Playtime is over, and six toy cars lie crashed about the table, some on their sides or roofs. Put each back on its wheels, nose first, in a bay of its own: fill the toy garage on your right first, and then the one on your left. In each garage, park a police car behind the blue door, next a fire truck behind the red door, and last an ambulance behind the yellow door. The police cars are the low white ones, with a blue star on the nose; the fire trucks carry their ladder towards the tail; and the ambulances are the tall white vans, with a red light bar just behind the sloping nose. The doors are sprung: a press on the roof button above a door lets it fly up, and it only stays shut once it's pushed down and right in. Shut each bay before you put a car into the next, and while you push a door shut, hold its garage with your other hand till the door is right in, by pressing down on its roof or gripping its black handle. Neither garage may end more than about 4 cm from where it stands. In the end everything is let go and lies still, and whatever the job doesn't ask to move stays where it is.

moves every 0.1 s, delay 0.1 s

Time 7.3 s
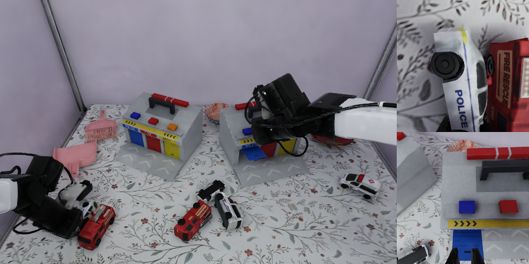C540 R539619392479569570594495533039 L420661341516597519594491466022

R475494460514455480540 L516432503503514493490
R474495455516453480538 L534436514503524489490
R474496455518453480521 L548445516500532488490
R477499456520454480500 L566456518498541486490
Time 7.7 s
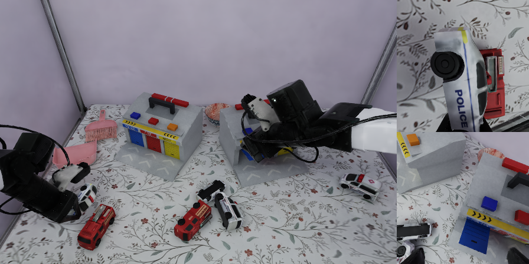C540 R535616380463565566571475565081 L426642346525594522586489451022

R479500455522454480500 L575462520498545485490
R480501454524455481500 L582466516499546483490
R481500454525455482500 L585464514501546481490
R483501454527456483500 L588467507501545480490
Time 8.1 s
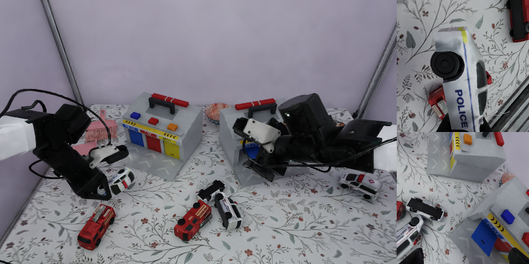C540 R531616368448561560535451580081 L449634353541591502555478419022

R484502454528456484500 L589471501500544479490
R486503452530457485500 L590475492500543479490
R487503452531457486500 L589478486499542478490
R489505452531459488500 L588481479499540478490
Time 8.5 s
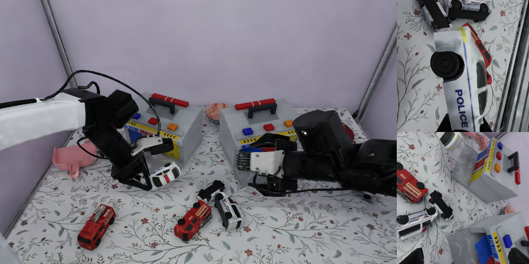C540 R529616355435555552497429571081 L476630354551584482512472405022

R491507453530461489500 L587484476498538478490
R495509460525469491500 L572492475497531483490
R498510468520476492500 L559498476497524487490
R497508479513484495500 L534497483497514491490
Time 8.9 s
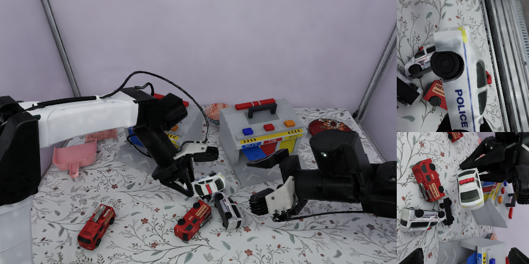C540 R529617344425549544473416547081 L500632348552577463475472407022

R496507487507490497500 L517492491497507493490
R495507491503493498500 L508486498498503493490
R495508492501494498500 L506484501499502493490
R495509491500495498500 L506484501498502494490
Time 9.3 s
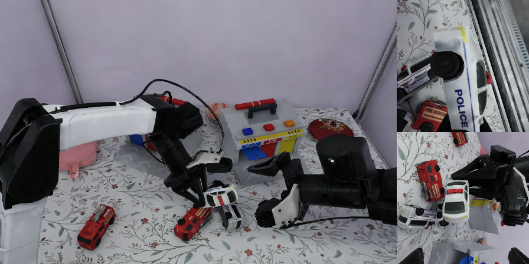C540 R530617343424548544469414541081 L503634345550576459470471409022

R496509492500495498500 L506485501498501494490
R496509493500496498500 L505487501498501495490
R498508496500497498500 L501494499498500498490
R498505498 L499498500
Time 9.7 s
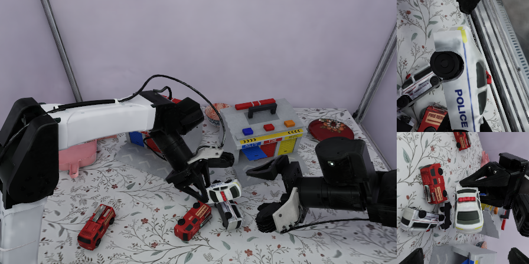C540 R529618341422548541467414539081 L505630345554573458467472410022

R499504499
R499504500
R500503500
hold
